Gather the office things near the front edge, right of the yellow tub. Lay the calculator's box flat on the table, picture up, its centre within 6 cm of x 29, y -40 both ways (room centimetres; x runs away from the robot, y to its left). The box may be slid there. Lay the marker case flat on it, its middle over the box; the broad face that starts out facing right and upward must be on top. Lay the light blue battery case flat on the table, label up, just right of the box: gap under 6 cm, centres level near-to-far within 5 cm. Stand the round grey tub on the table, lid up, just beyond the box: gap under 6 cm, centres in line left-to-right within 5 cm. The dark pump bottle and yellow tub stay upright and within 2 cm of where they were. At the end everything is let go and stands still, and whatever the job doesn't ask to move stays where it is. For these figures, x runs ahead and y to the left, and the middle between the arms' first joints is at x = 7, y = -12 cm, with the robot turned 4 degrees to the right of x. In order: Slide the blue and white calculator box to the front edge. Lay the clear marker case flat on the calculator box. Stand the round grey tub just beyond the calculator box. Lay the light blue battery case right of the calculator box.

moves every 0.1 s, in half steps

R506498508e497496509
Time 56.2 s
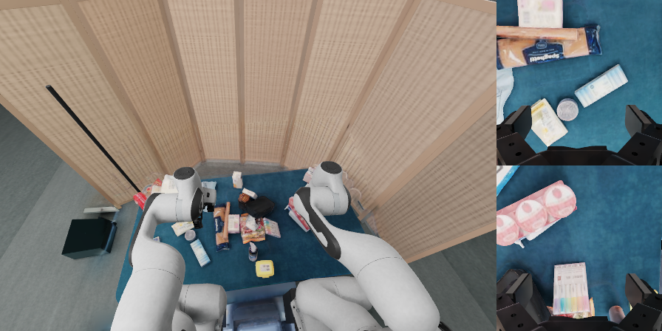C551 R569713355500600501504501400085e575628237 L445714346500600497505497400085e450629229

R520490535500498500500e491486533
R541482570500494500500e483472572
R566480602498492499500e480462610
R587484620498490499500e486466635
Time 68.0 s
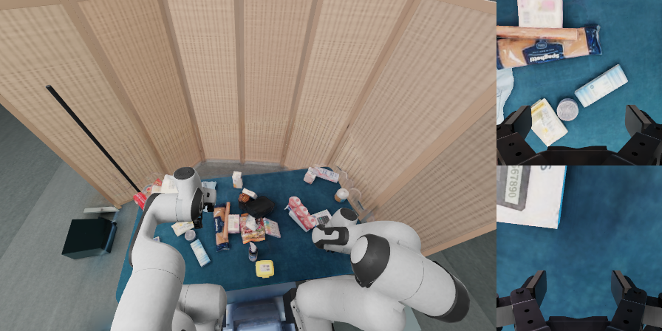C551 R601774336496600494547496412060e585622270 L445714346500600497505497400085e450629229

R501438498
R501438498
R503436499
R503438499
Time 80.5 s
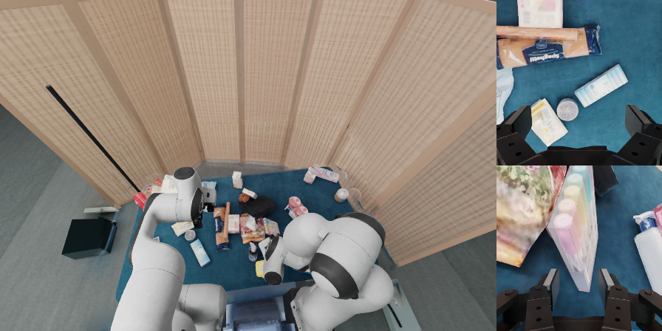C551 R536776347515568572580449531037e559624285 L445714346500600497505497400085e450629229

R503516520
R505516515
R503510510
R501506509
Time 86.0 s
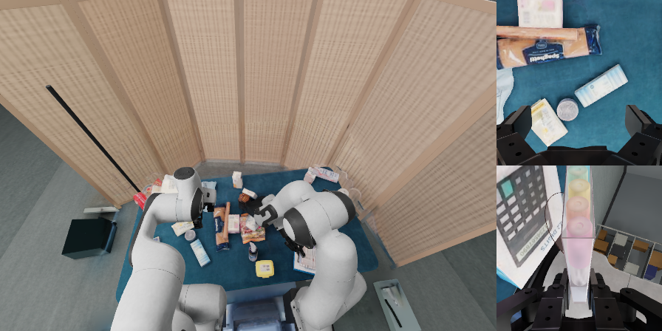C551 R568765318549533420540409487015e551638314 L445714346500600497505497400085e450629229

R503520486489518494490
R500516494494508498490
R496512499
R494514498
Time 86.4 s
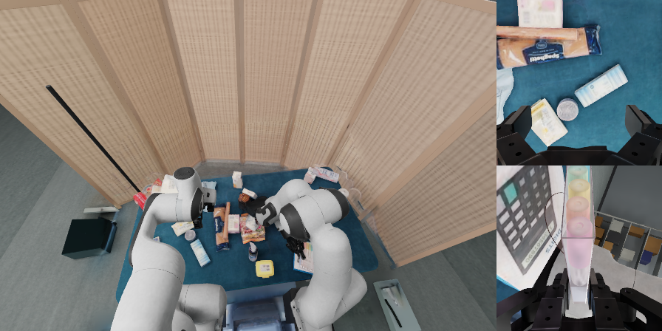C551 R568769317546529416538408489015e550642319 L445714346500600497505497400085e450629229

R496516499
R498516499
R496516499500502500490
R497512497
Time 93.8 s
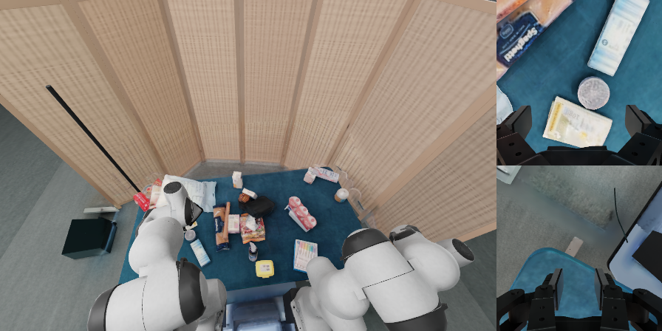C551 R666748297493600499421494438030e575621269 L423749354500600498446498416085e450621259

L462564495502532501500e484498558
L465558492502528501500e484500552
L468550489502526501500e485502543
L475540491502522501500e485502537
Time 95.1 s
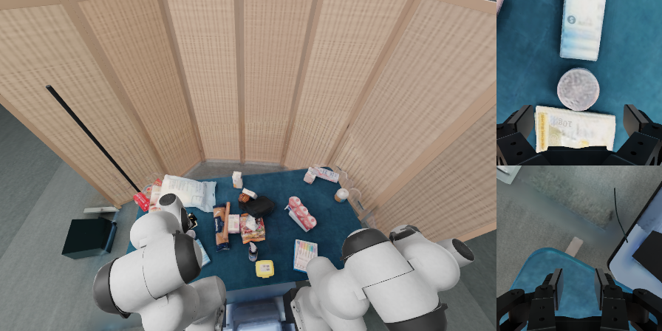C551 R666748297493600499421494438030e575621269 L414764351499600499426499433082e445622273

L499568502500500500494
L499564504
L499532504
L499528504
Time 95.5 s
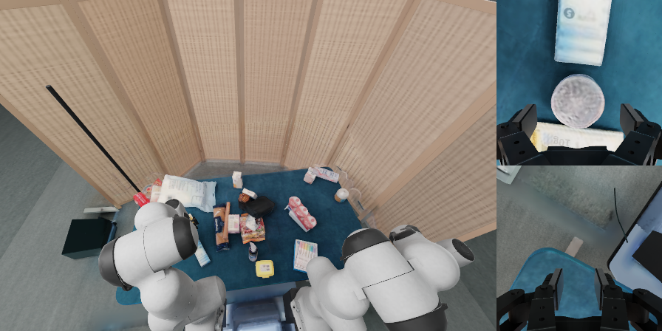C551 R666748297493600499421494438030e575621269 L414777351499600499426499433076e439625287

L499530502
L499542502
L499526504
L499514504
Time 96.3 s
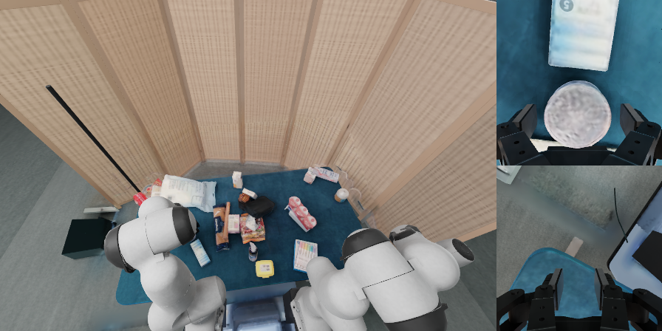C551 R666748297493600499421494438030e575621269 L414786351499600499426499433076e436629296

L499514502
L499516502
L499512502
L499506502
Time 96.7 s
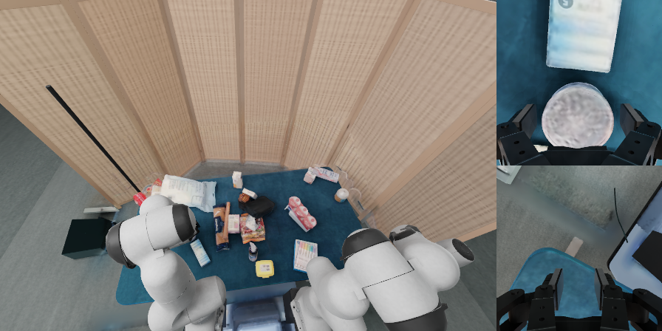C551 R666748297493600499421494438030e575621269 L414788351499600499426499433076e435630298

hold
hold
hold
L499500502500500500460
L499500502500500500460
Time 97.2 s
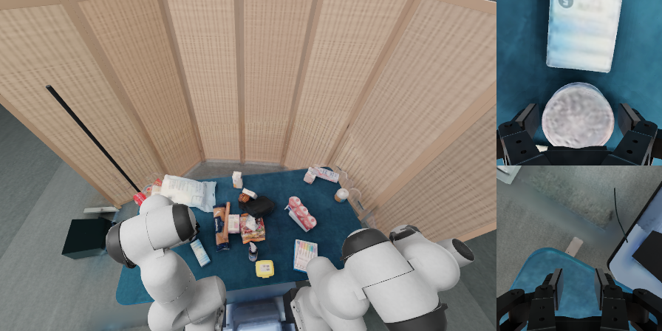C551 R666748297493600499421494438030e575621269 L414788351499600499426499433068e435630298

L499500502500500500460
L500500500500500500460
L500500500500500500460
L500498500500500500460
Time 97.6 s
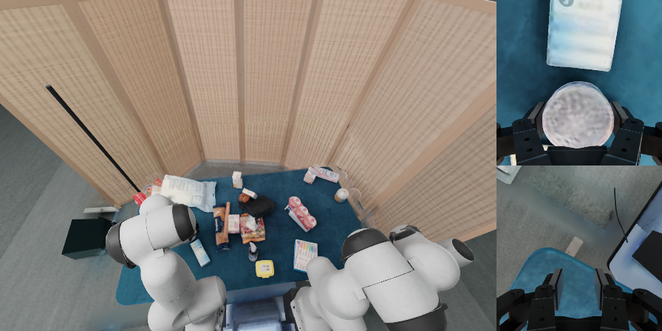C551 R666748297493600499421494438030e575621269 L414788351499600499426499433057e435629297

L501472498500500500460
L501444498
L513426498
L525430496
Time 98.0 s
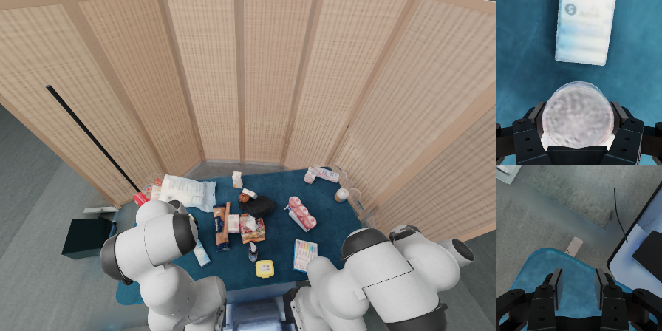C551 R666748297493600499421494438030e575621269 L415778351499600500426499433057e439625287

L539444497
L543446498
L529466497
L511488498
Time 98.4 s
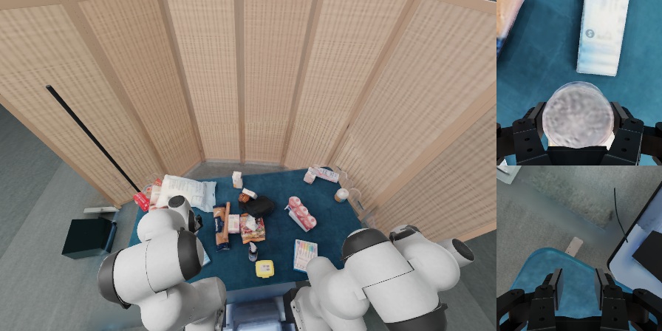C551 R666748297493600499421494438030e575621269 L422769351499600499426499433057e445622276

L499504497
hold
hold
hold
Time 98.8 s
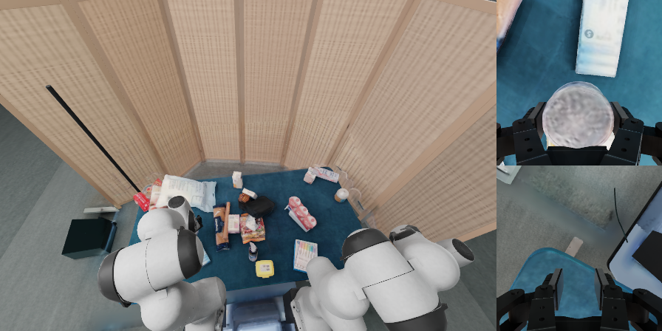C551 R666748297493600499421494438030e575621269 L422769351499600499426499433057e445622277

hold
hold
hold
L527490503500510500490
L554480504500518500490
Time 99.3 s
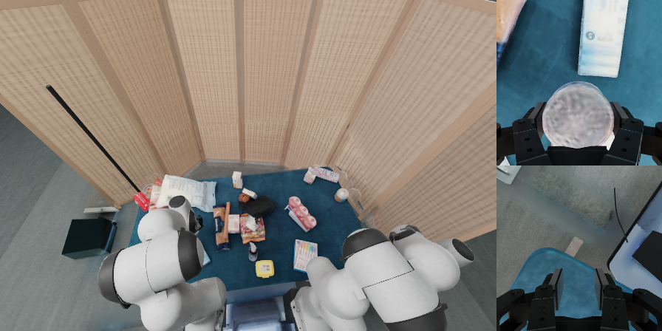C551 R666748297493600499421494438030e575621269 L425768351499600499422499437057e446622275

L572474506500522500490
L569474503500522500490
L563478503500522500490
L564476504500520500490
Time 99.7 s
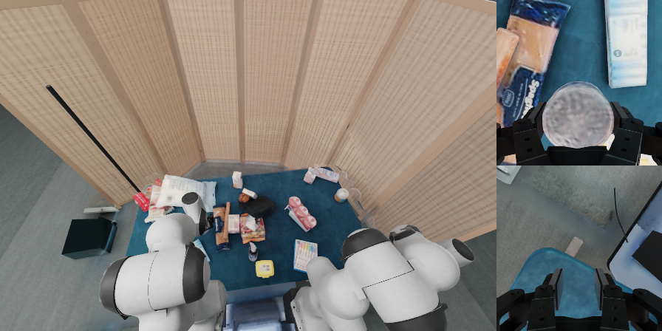C551 R666748297493600499421494438030e575621269 L438763352499600500414499449057e450621269

L566476504500520500490
L564476506500522500490
L564476506500522500490
L566476506498522499490
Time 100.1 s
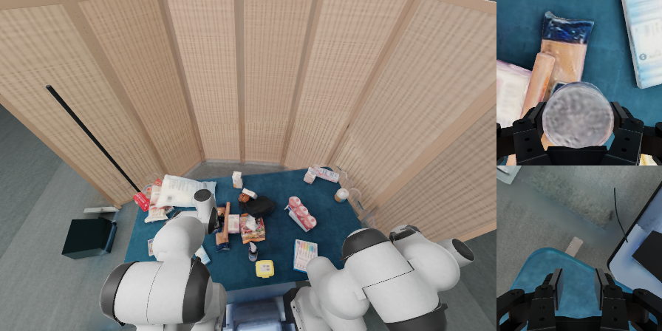C551 R666748297493600499421494438030e575621269 L453758354499600500406499466057e452621263

L566476506498522499490
L565476508500522500490
L564478506500522500490
L566478504500520500490
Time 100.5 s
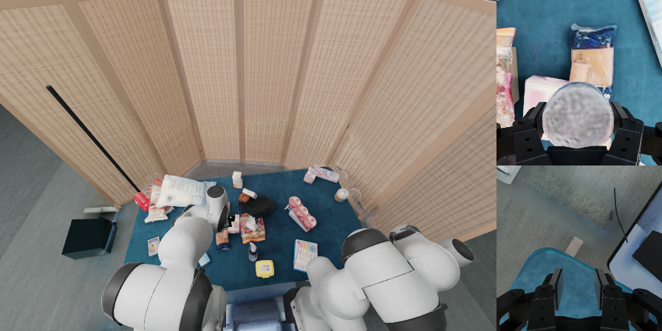C551 R666748297493600499421494438030e575621269 L467753355499600500402499483057e453621260

L566480506500520500490
L566482506500522500490
L566486504498522499490
L569488508498522499490
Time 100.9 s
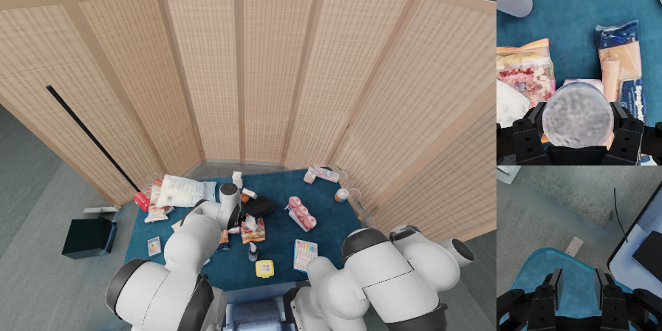C551 R666748297493600499421494438030e575621269 L481749355499600500400499499057e454621261

L569490509500522500490
L569490509500522500490
L568494507499522502490
L567496509499522502490
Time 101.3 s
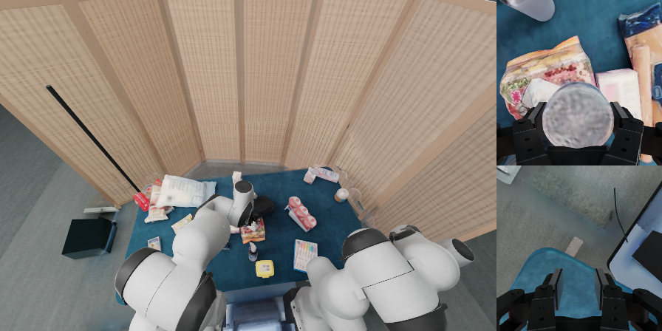C551 R666748297493600499421494438030e575621269 L496747357499600500401499517057e456621265

L569500509500522500490
L568500507500522500490
L569500509499522502490
L569502508499522502490
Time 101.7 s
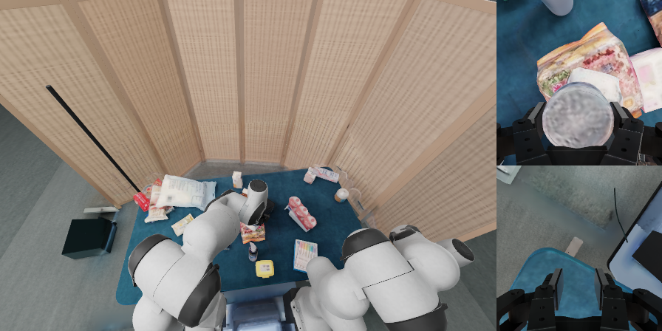C551 R666748297493600499421494438030e575621269 L511747358499600501406499533057e458622271

L569504509500522500490
L567506509500522500490
L569510509500522500490
L571514510500522500490
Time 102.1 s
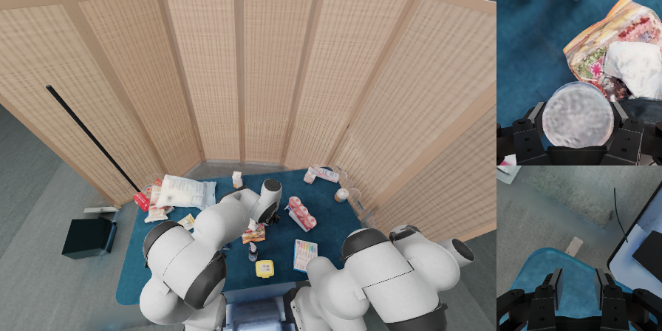C551 R666748297493600499421494438030e575621269 L525748359500600500413500549057e461624280

L569518509499522502490
L567518509502522501490
L567522509500522500490
L565526508500522500490
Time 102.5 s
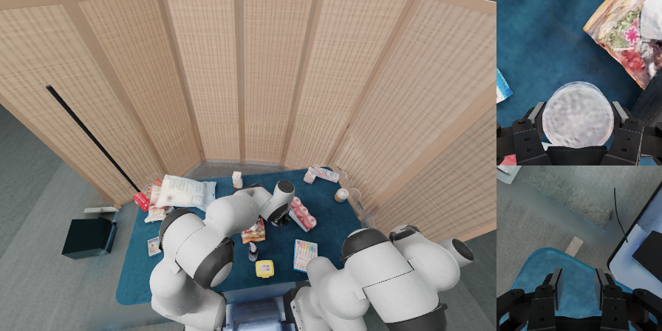C551 R666748297493600499421494438030e575621269 L539752360500600500422499563057e466627290

L566530511500522500490
L564532510502522501490
L564532510502522501490
L564532510500522500490
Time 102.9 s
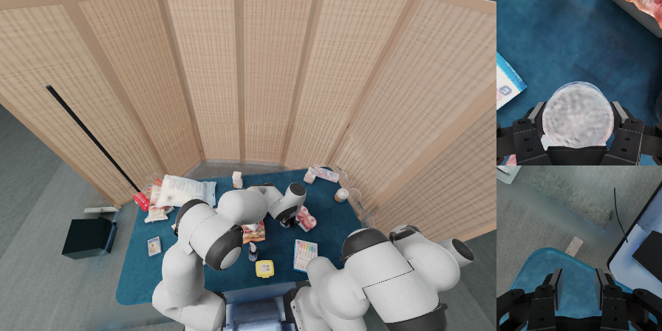C551 R666748297493600499421494438030e575621269 L552759361500600501434499575057e471634301

L562536509500520500490
L556542509500518500490
L542548508500514500490
L531552509500510500490
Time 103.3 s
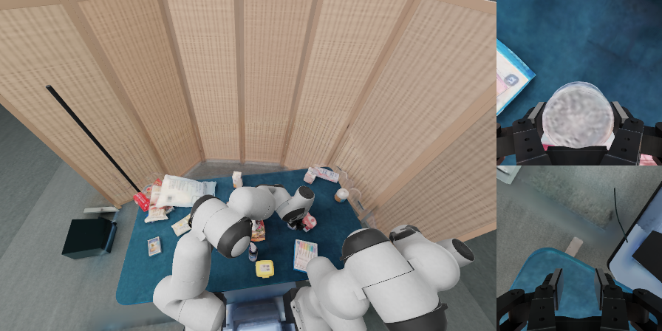C551 R666748297493600499421494438030e575621269 L562768361500600500444500583057e477641309

L516556508
L513556505
L509552503
L507544505
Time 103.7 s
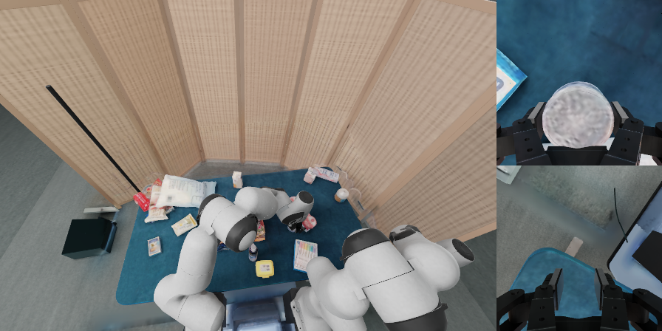C551 R666748297493600499421494438030e575621269 L564779362499600500445500584057e481647314

L505534504
L503518503
L505516504
L503516503
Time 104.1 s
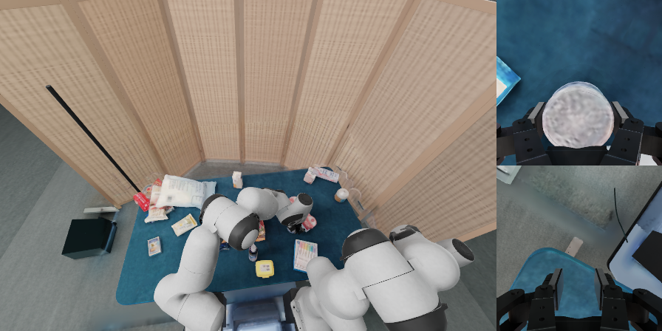C551 R666748297493600499421494438030e575621269 L564783362499600500445499584057e483650316

L504522501
L504520501
L505514504
L505514504
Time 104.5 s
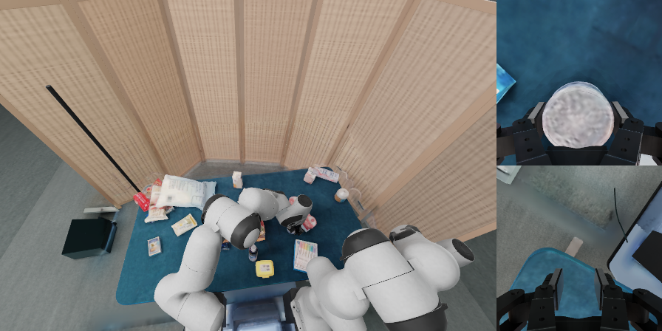C551 R666748297493600499421494438030e575621269 L565787362499600500445499584057e484652317

L503516503
L503512503
L503506503
L504504501
L502504501
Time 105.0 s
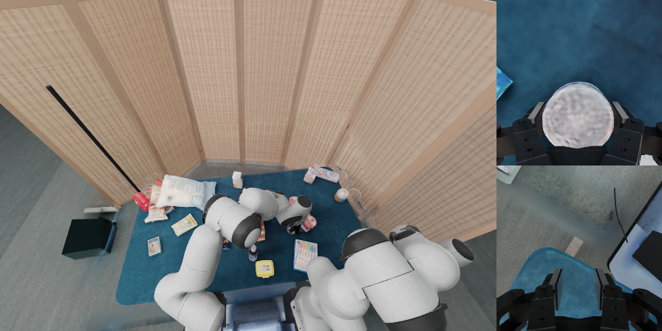C551 R666748297493600499421494438030e575621269 L565788362499600500445499584057e485653317

L502504501
L502504501
L502504501
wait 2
L500504500500500500516
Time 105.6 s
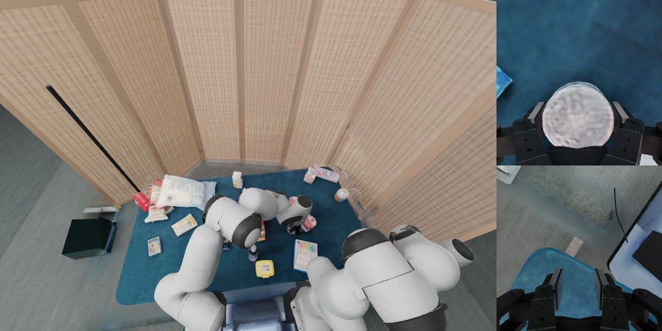C551 R666748297493600499421494438030e575621269 L565788362499600501445499584057e485653317

L500502500500500500516
L500502500500500500516
L502500501500500500509
L500470500
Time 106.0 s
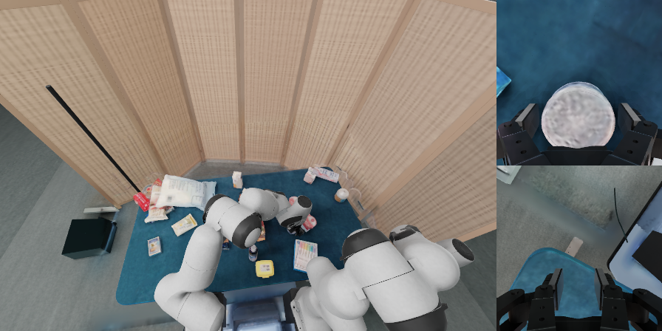C551 R666748297493600499421494438030e575621269 L565788362500600501445499584072e484652317

L500444500
L497426497
L495430496
L490438492498498499500
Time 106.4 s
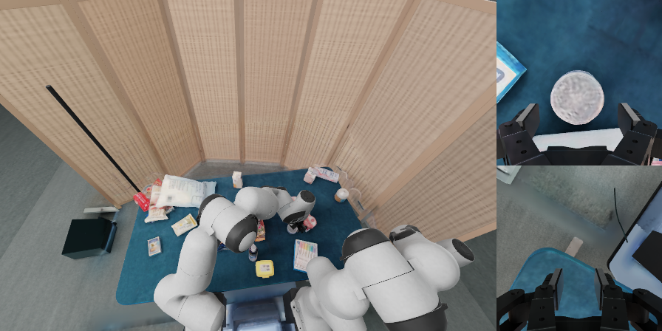C551 R666748297493600499421494438030e575621269 L565774363499600501445499583072e481646312

L484438490498496499500
L473436486498494499500
L467440484498490499500
L466444484498488499500
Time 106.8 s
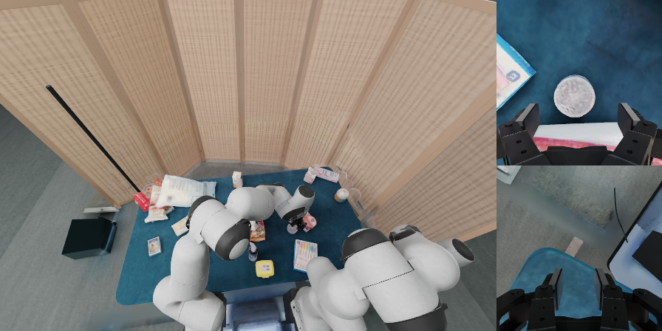C551 R666748297493600499421494438030e575621269 L560762361500600501440499580072e475638305

L466444482499488502500
L466442482499488502500
L466444482498488499500
L464446483498490499500
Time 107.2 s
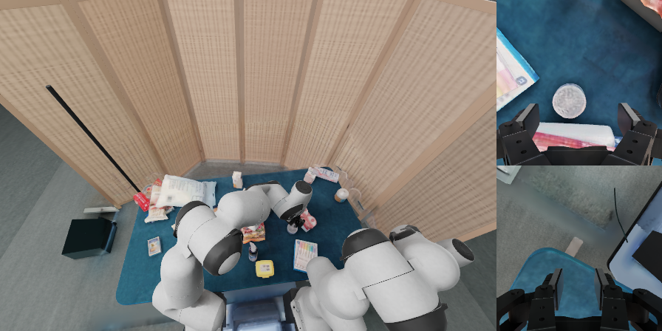C551 R666748297493600499421494438030e575621269 L555751359499600501433498574072e471631297

L464446483498490499500
L466444482498488499500
L466442482498488499500
L477468488
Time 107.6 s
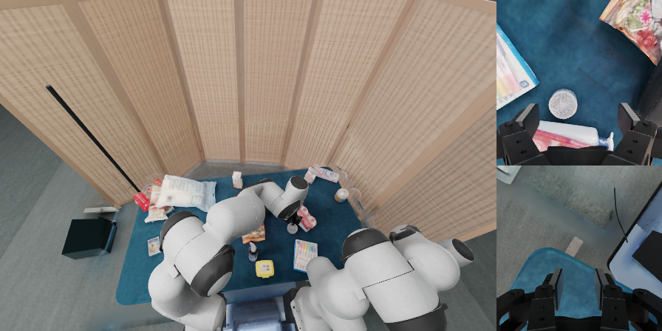C551 R666748297493600499421494438030e575621269 L547738356500600501427499568072e466626286

L492492493
L501510496
L503506499
L500498500
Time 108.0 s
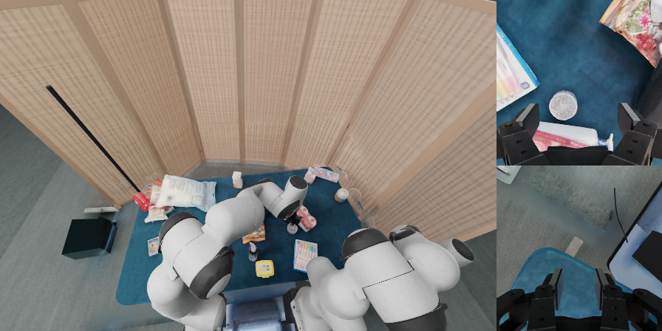C551 R666748297493600499421494438030e575621269 L547739356500600501426499568072e465626285

hold
hold
hold
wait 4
L467506514499492504500e494498500
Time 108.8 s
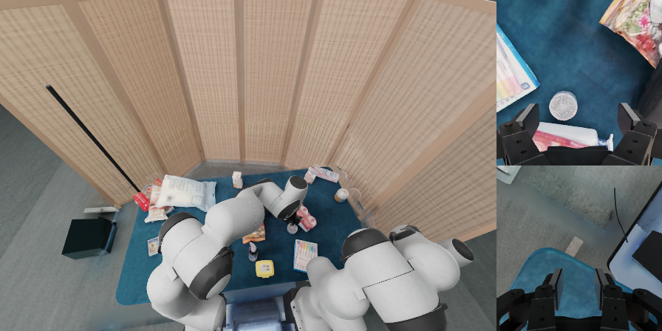C551 R666748297493600499421494438030e575621269 L546739356499600500426499567072e464625284

L374524549492468510500e479496499
L251546580486440516500e461492497
L156558567477416517500e444490491
L288536525486448510500e467494491
